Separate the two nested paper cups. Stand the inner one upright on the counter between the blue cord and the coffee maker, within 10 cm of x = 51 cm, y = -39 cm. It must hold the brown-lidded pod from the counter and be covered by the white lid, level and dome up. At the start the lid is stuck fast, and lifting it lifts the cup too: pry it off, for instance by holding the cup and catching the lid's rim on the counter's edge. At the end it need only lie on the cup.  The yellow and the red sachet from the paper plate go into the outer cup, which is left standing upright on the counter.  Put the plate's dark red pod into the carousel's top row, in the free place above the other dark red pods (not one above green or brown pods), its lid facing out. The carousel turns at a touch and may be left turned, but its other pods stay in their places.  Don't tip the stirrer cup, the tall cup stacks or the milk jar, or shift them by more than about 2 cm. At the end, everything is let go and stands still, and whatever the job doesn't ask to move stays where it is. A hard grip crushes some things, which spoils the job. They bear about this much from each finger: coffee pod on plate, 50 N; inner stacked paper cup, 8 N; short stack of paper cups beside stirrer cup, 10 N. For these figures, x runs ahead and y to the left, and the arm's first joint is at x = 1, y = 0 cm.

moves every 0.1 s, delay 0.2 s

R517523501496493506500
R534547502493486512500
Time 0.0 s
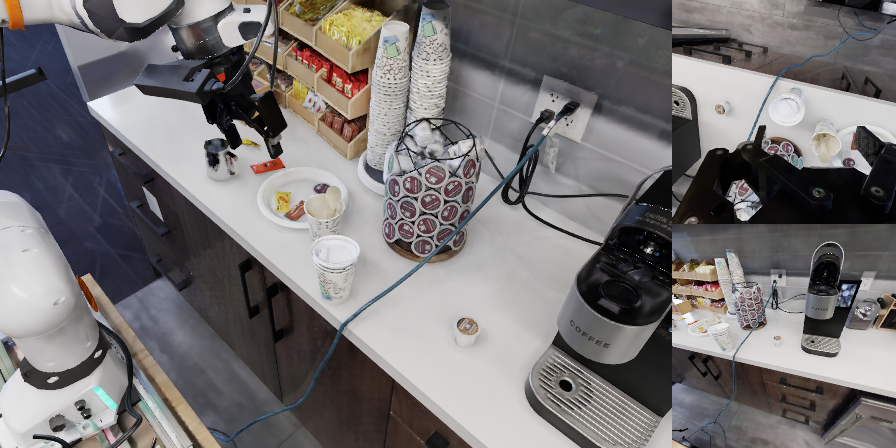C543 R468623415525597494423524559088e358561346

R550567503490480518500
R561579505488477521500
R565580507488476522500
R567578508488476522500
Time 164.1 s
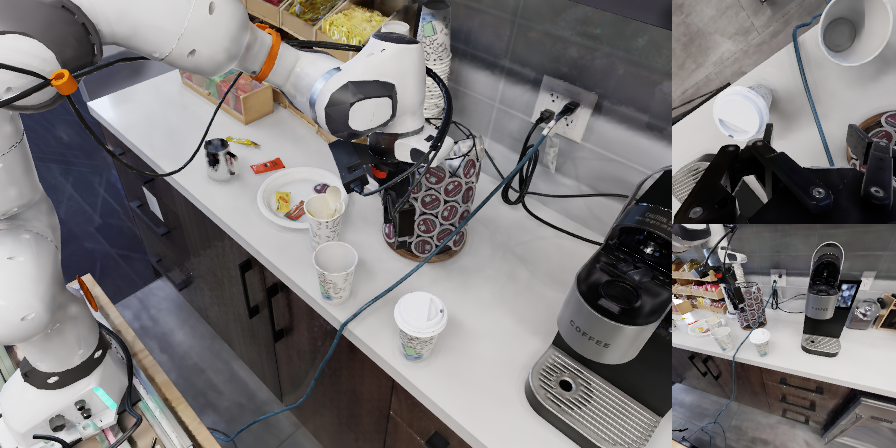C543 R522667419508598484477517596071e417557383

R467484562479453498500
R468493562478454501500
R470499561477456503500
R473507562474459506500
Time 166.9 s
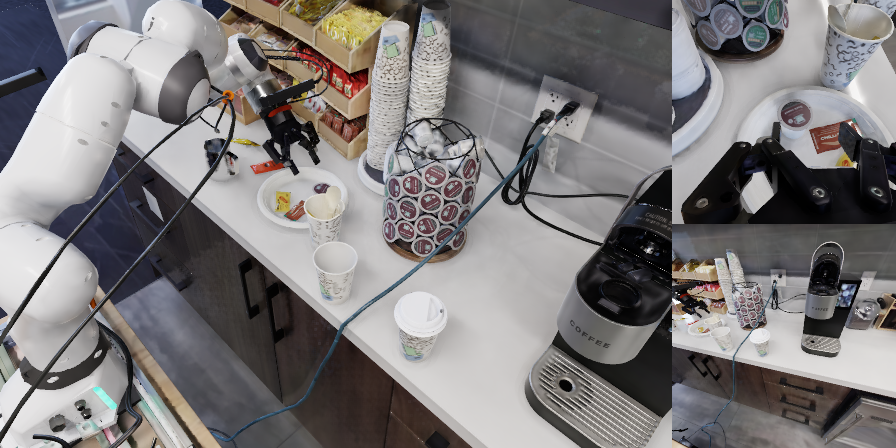C543 R482696503550565442425499434062e421599438

hold
hold
hold
R508507494
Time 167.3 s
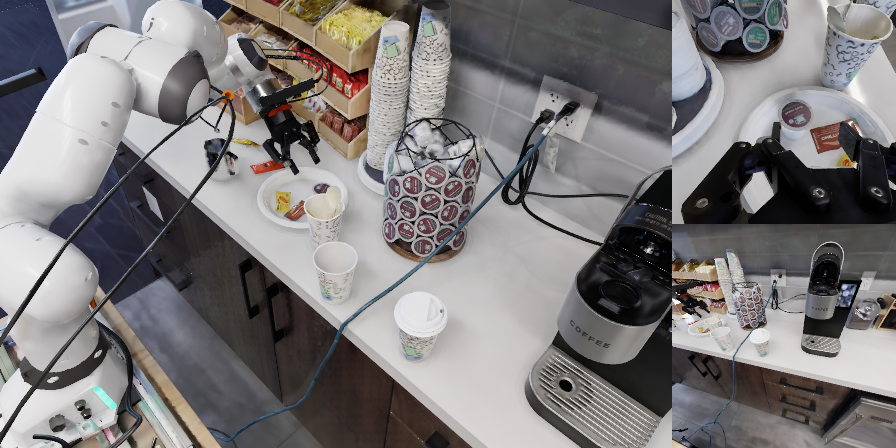C543 R482696503550565442425500434062e421599438

R517515489
R522522483
R523528480
R520527481
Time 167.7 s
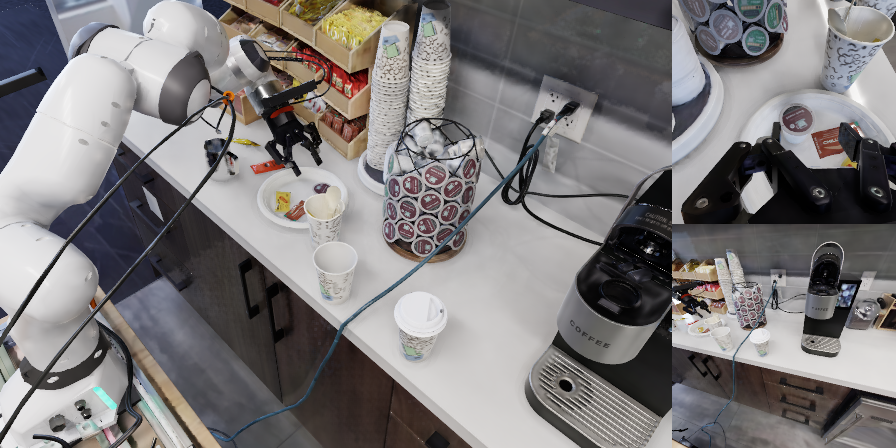C543 R484697501550564441424500435062e422600438

R515524483
R508516490
R502509495502498501500
R499505499502498501500
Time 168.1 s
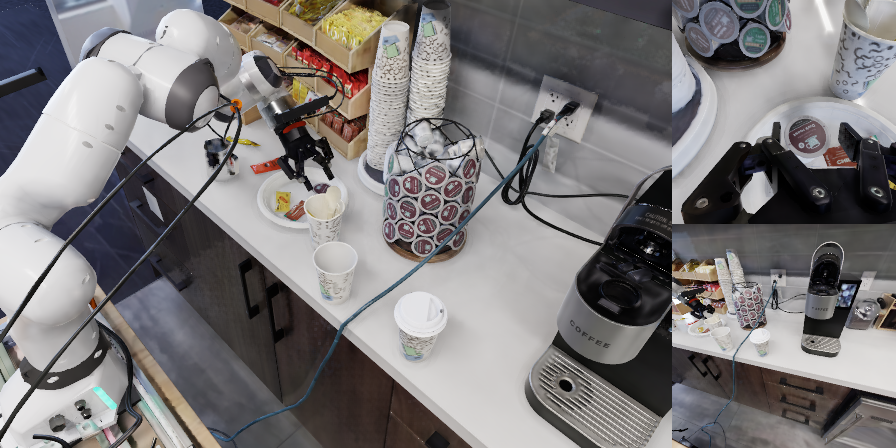C543 R490704496550563440424499436062e425601437

R498504500502498501500
R498503500502498501500
R498503500502498501500
R499502499
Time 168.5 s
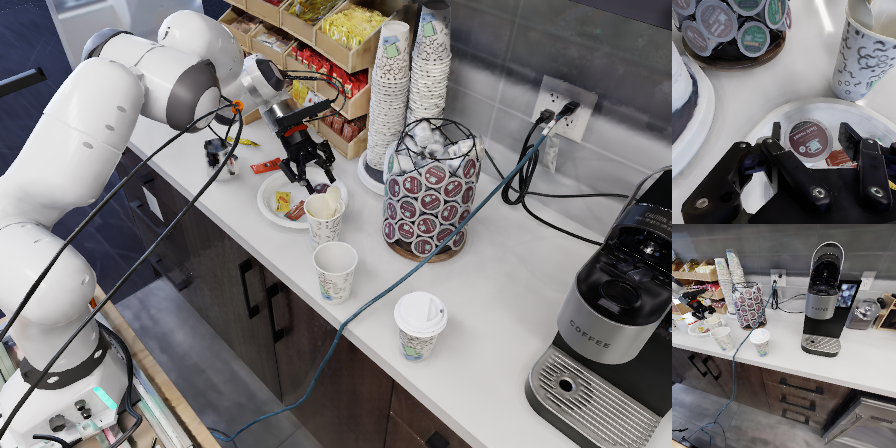C543 R491705495550563441424499435062e426601437

R499500498
R500498498
R500497498
R500497499
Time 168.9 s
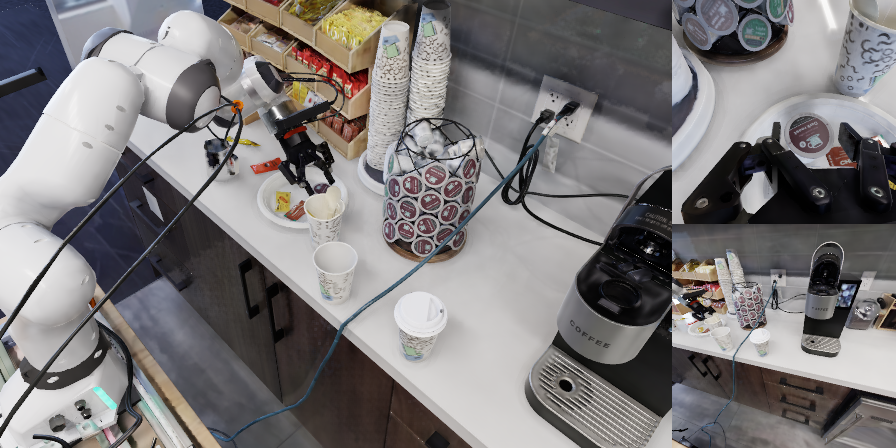C543 R491706495550564442425500434062e426601437

hold
hold
R499502501
R499502501
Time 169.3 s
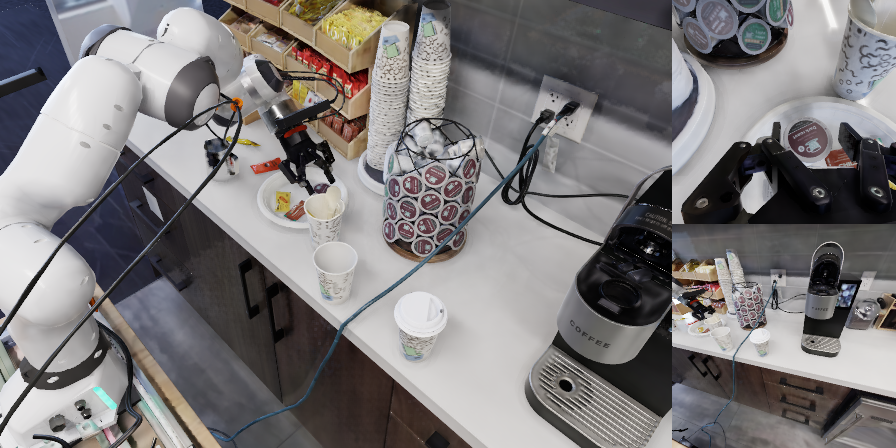C543 R491705495550565442425500434062e426600436

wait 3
R501501500500500500468
R501501500500500500468
R501501500500500500471
R500501501500500500481
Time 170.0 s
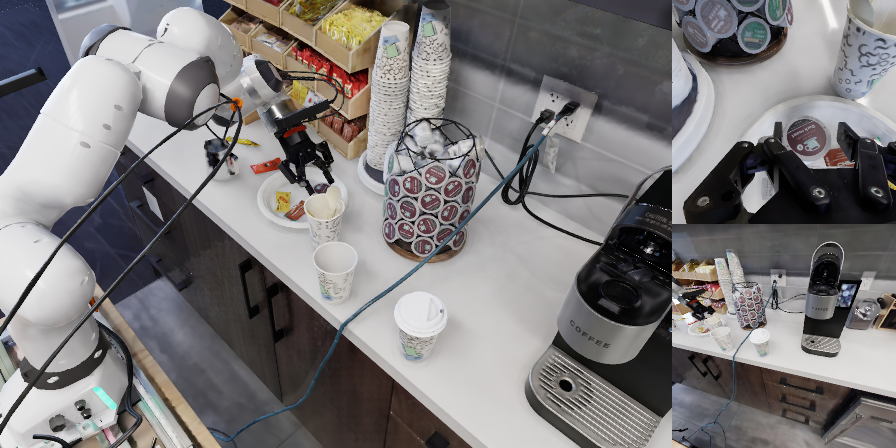C543 R491705495550565443425500434054e426599436

R500501501500500500487
R500501501500500500487
R500501501500500500487
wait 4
R500481500
R500461500
R502436490507510502490
R504417479514519505490
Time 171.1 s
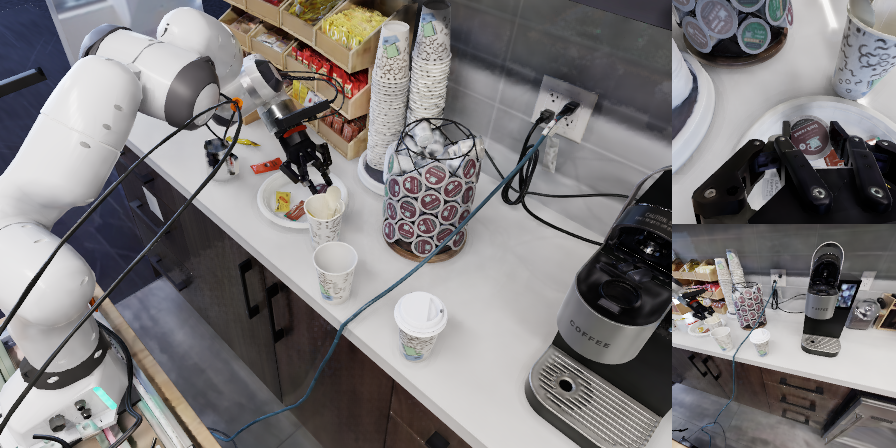C543 R491704495550565443425500434044e426598435

R504405465522530508490
R505401454527536510490
R502404448530539510490
R499410447531540510490
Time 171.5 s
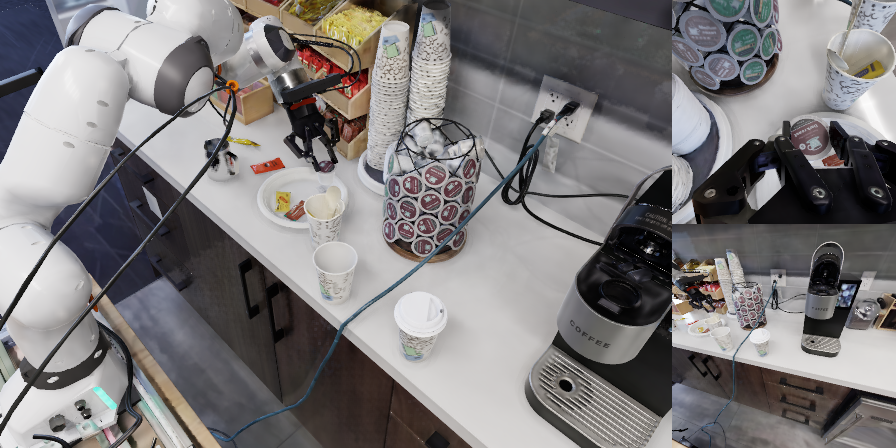C543 R494684493537575446414507450044e427587427

R496424450532539509490
R495436453532539509490
R495453454532539502490
R496464454531540496490
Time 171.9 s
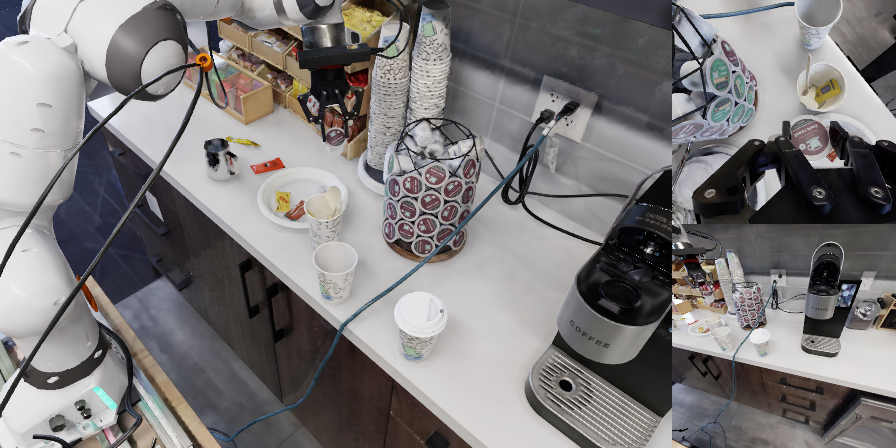C543 R498657479509593465401506492044e425569407

R496481452530541489490
R495492449530543484490
R494506447529544481490
R493515445529544479490
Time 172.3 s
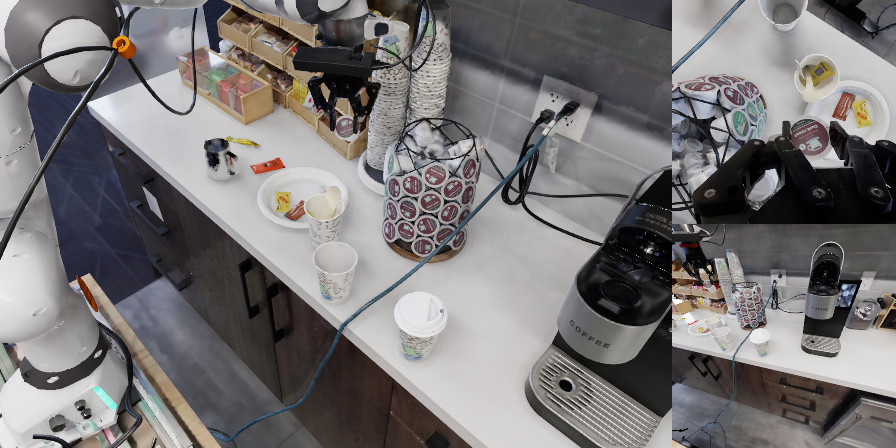C543 R503646468505600495407506535044e414558391

R493519447530544479490
R495520450530544479490
R506516465522533485490
R517513479515521490490
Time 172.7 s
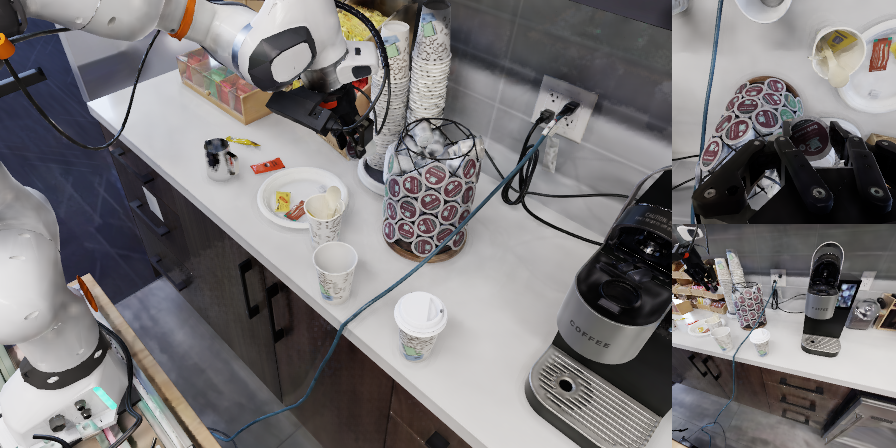C543 R506651456529594517434507574044e398552381

R517504492508511495490
R514498499504505497490
R508496502502502498490
R505495503
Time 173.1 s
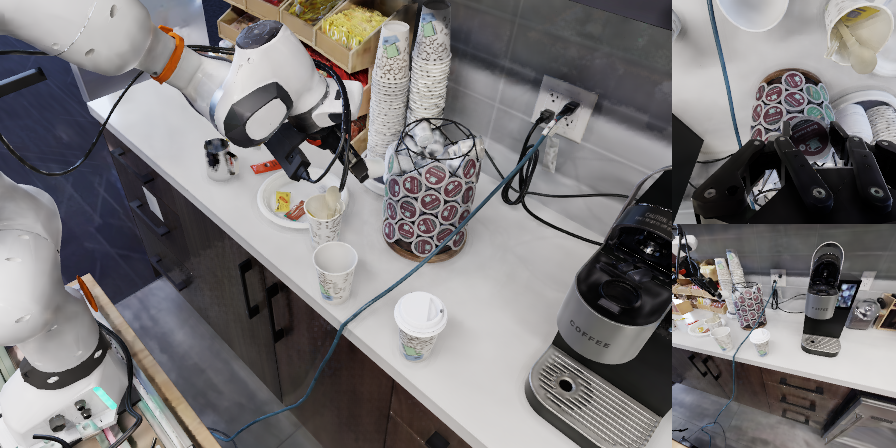C543 R509657448543587523453500588044e393551379

R504494502
R504495501
R504495500
R503496500
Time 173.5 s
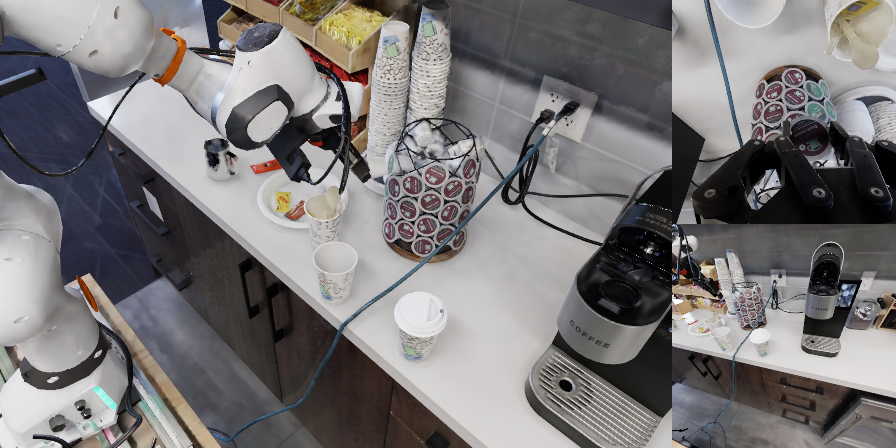C543 R510657449544586523454500589044e394551379

R502497501
R501498501
hold
hold
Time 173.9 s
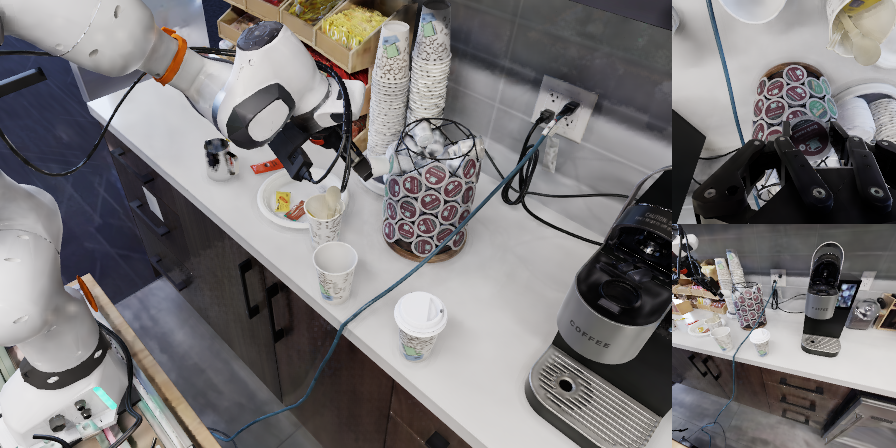C543 R510656449545586524454500589044e394551379

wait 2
R508502504
R517503509
R524504513
R527506515
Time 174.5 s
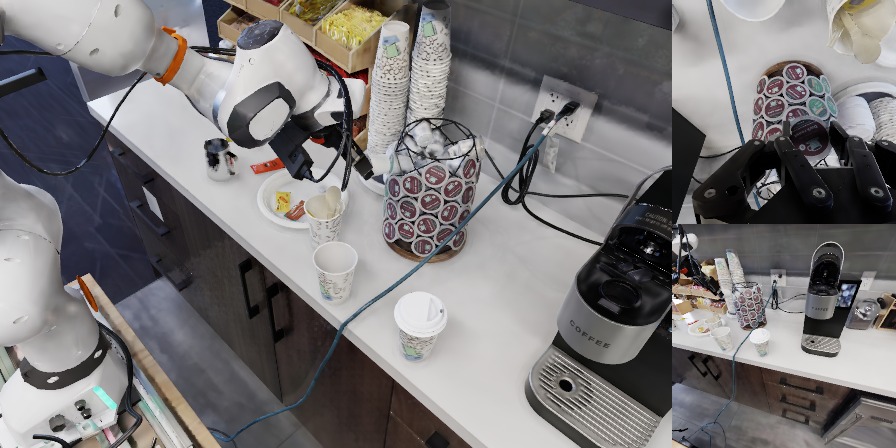C543 R511655449546586524454500589044e395551379

R526508515
R524509514
R522508513
R521507513
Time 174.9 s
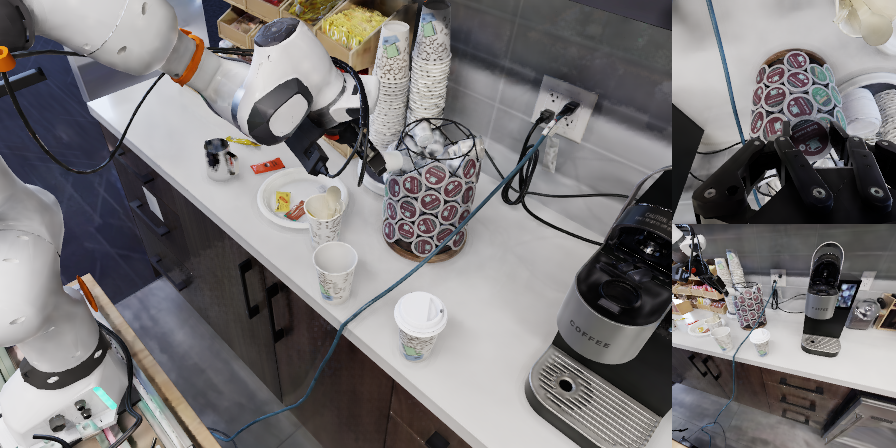C543 R518656452546585524454500589044e401552381

R518507511
R516506510
R514506508
R513506507
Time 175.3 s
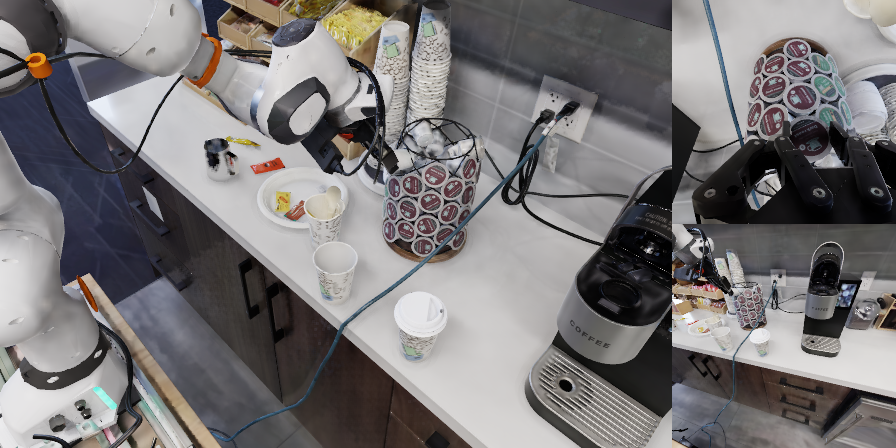C543 R524657456546585524454500589044e408554383

R509505505
R506505503
R503504501
R501503500
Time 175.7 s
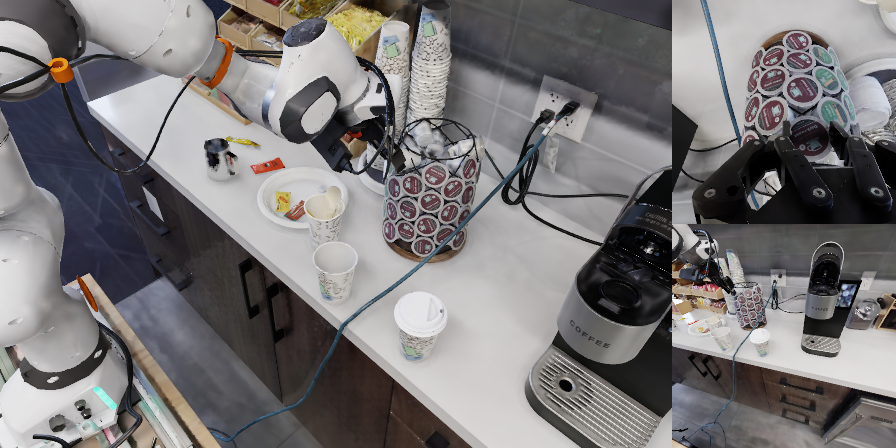C543 R527658458546585524454500589044e411555384

R500503500
R500503499
R500503500
R500502500
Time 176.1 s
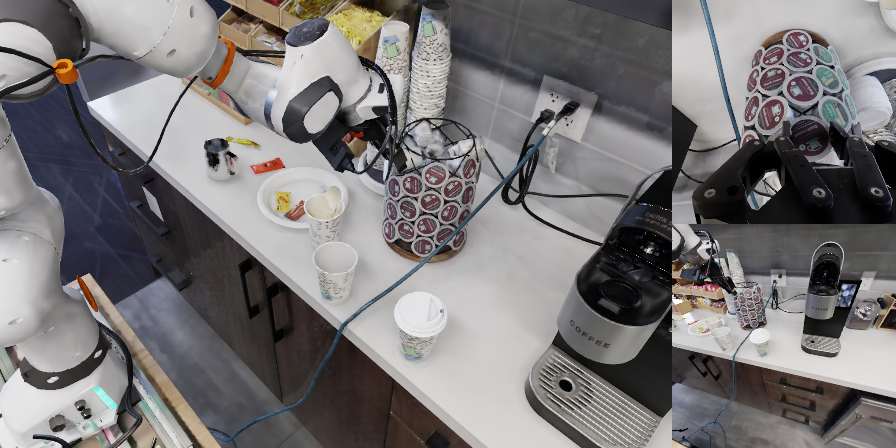C543 R527658458546586524454500589044e412555384

hold
hold
hold
hold
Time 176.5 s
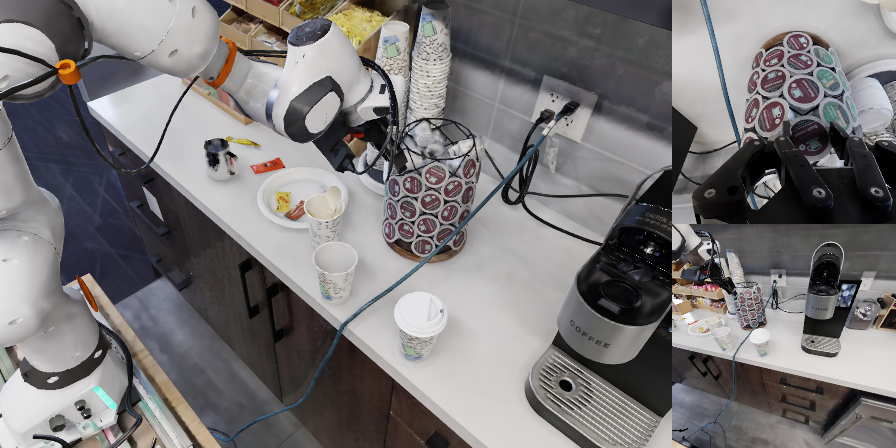C543 R527659458545586523454500589044e412555384

R499500500500500500514
R499500500500500500512
R499500500500500500512
hold
hold
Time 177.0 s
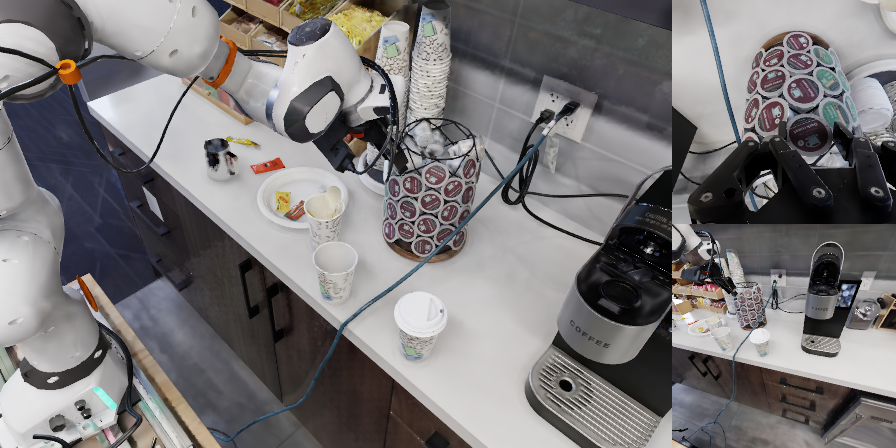C543 R527659458545586523454500589054e412555384

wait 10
R488495494
R477490488
R466480487498499502500
R457471487496497503500
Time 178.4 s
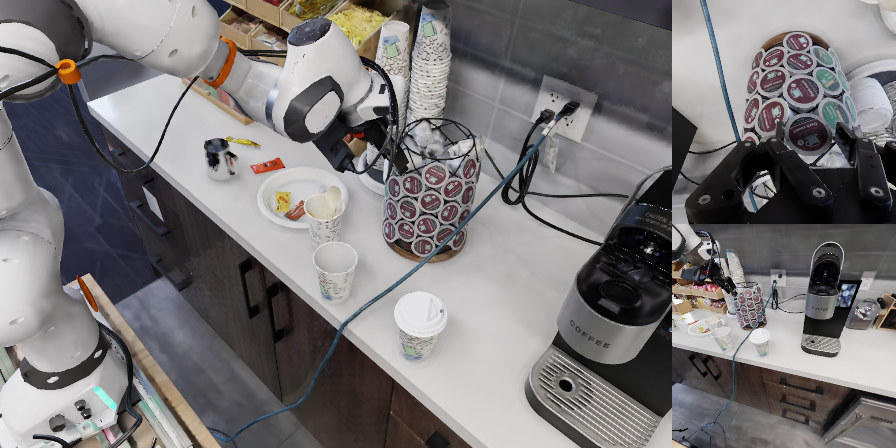C543 R527658458545586523454500589056e411555384

R453451501491493507500
R451436514486490511500
R452426527483488514500
R456423536482486516500
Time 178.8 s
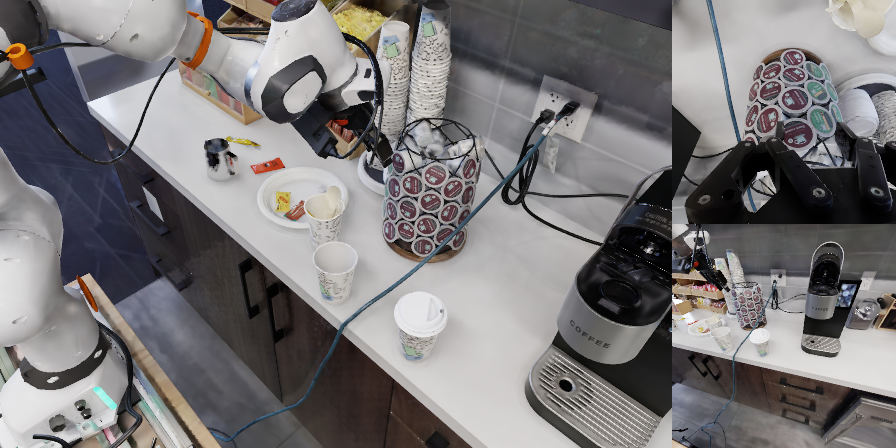C543 R517650456540590519453503588056e402553382

R461444540482486517500
R466466542482485518500
R475498539485486518500
R483521538487487517500
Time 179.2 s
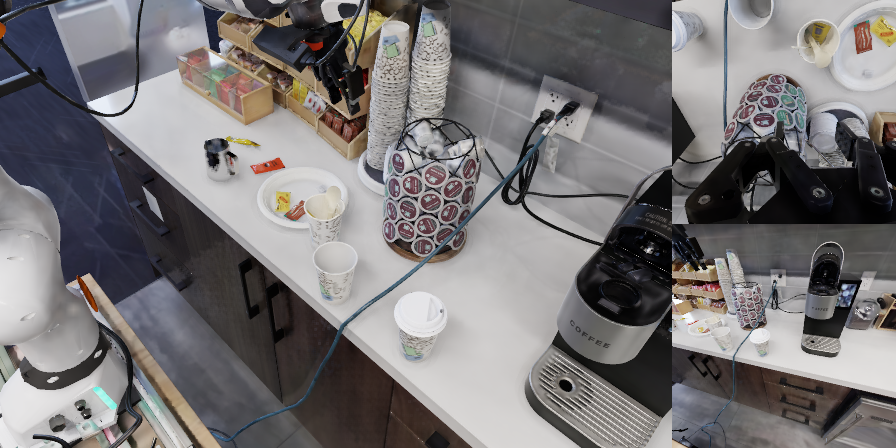C543 R500628463524597503443512581056e396552382

R488540534489488516500
R489549532491489516500
R487559531492489515500
R486566530492490515500
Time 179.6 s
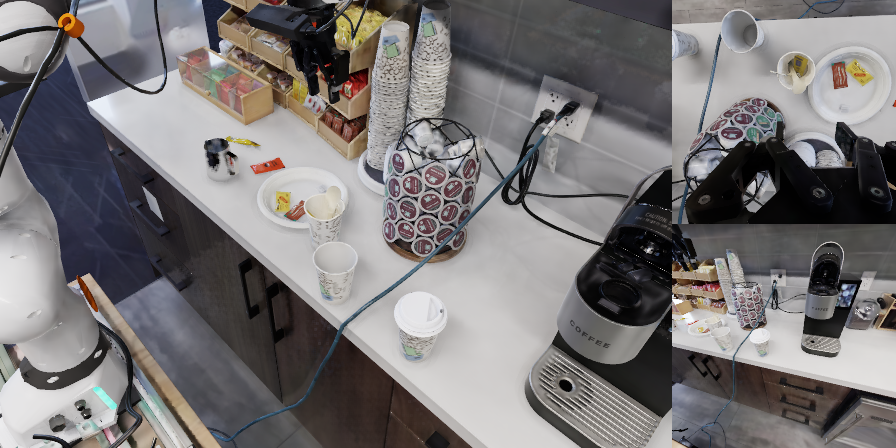C543 R491632472509599491433513573056e407555389

R484575529492490514500
R483582529493490514500
R483586530493490514500
R483587530493491515500
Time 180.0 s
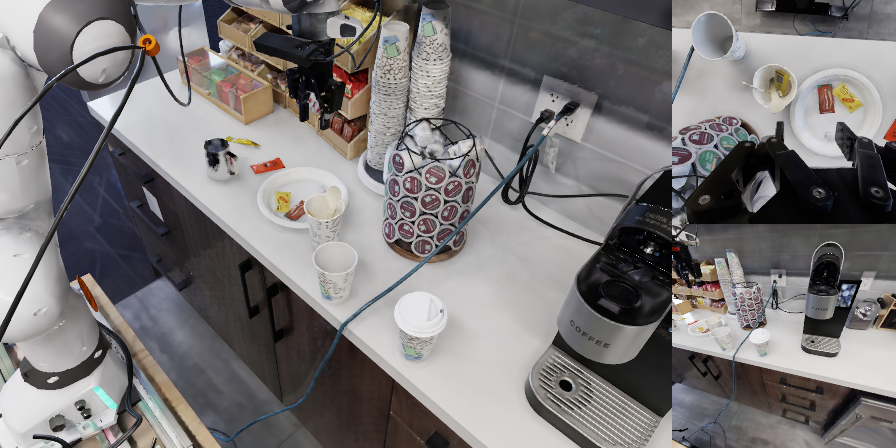C543 R486653478496598481426510566056e419562398

R484587530493491515500
R484586530493491515500
R491578525496493511500
R496571520498495507500
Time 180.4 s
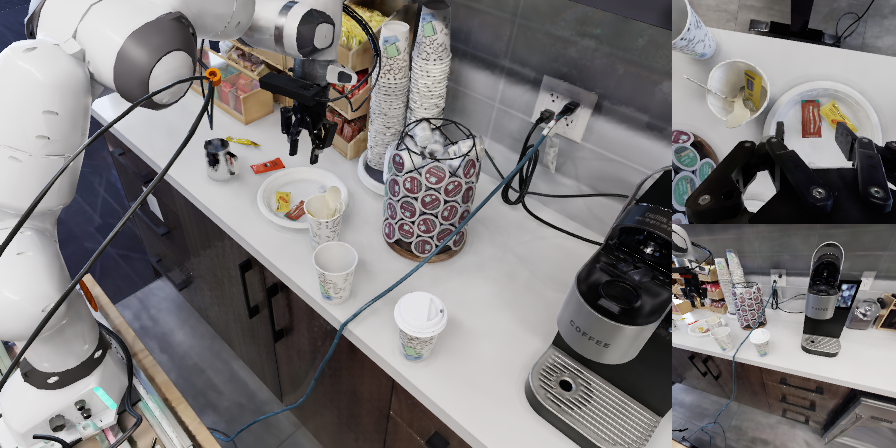C543 R478679485485595471419505559056e430573408

R502546514500497504500
R506524511502498502500
R507507511503499501500
R507500510504499500500
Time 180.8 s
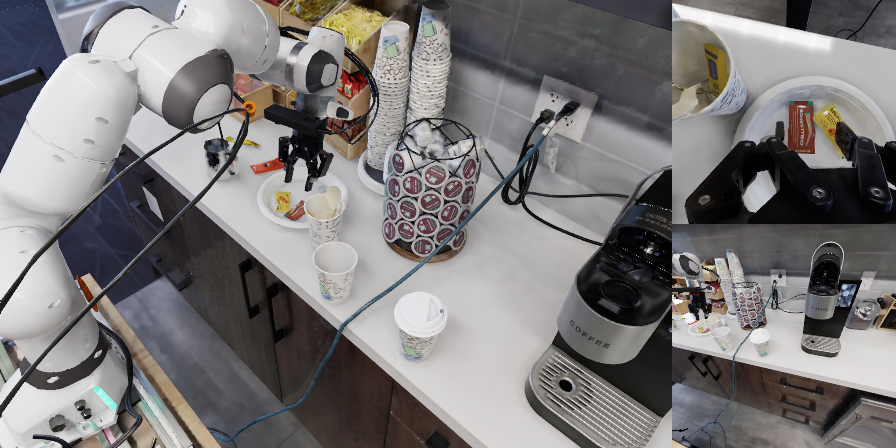C543 R475699488479591465417502556056e438585416

R505499508503498500500
R503501507503498501500
R502502505502498501500
R501503504
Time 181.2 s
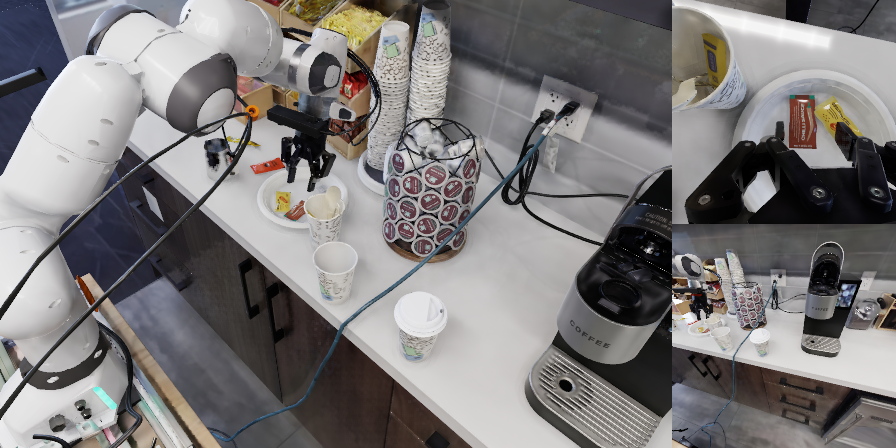C543 R476699489479592466417501556056e438587417

R500503503
R500503502
R500502501
R500500501
